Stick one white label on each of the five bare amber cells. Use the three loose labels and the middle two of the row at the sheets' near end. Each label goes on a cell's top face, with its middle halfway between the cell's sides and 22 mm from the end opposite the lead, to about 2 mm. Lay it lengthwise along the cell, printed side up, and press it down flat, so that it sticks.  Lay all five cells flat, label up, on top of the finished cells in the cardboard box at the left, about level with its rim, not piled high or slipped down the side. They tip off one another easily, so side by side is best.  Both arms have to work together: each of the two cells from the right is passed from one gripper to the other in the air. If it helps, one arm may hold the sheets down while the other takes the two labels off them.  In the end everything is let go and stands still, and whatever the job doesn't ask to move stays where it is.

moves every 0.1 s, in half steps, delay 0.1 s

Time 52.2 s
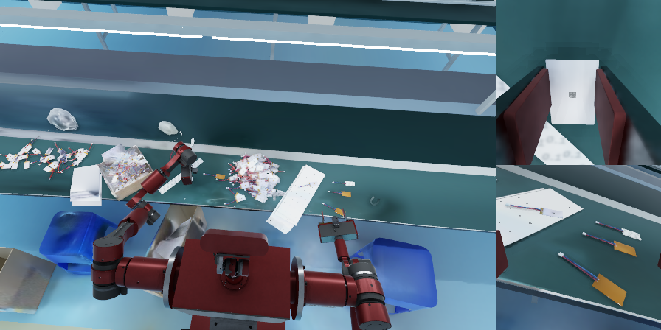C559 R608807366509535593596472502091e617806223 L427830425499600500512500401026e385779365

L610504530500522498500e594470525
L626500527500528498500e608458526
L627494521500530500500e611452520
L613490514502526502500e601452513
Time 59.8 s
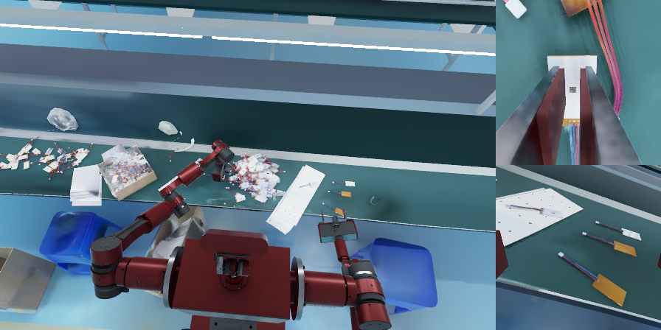C559 R608807366509535593596472502091e617806223 L469835431500600501481501402009e420767370

L500508500
L500506500
L500494500
L500484500
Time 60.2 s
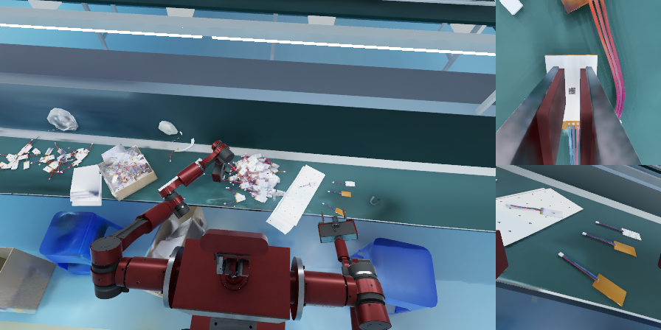C559 R608807366509535593596472502091e617806223 L469835431500600501481501402009e420767370

L496486502500500500534
L494492502500500500534
L496496500500500500510
hold
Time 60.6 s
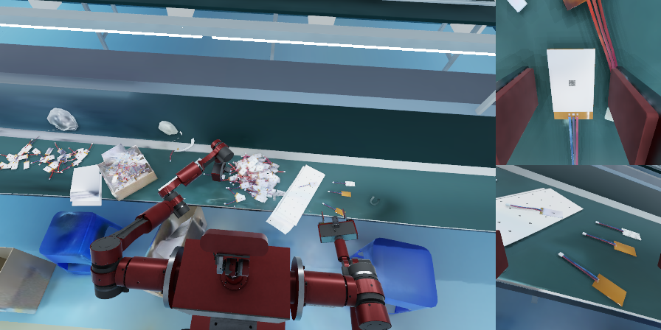C559 R608807366509535593596472502091e617806223 L468833431500600501480501402043e419767370

hold
hold
L496508502500498500500
L494514502500496500500
L496510502
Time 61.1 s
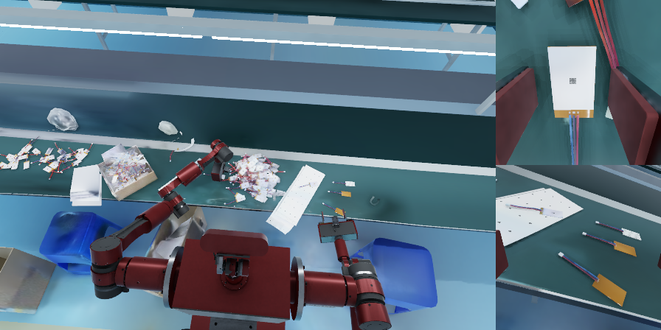C559 R608807366509535593596472502091e617806223 L468834432500600501481501402043e419767370

L498508500
L500510500
L500506500500500500480
L500502500500500500480
